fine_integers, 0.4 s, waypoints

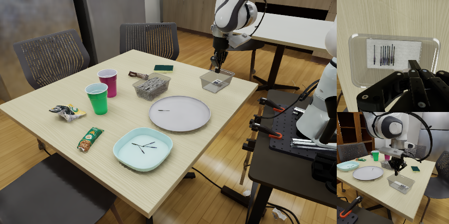R 431 -242 105, 0 0 -100, 25 97 0, 1. Camera 215 790 583, 35 -74 -58, -91 -42 -1
43109,-24228,10504,4037,31149,52,102

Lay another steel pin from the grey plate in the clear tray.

41976,-26070,6506,5121,31028,-7,0
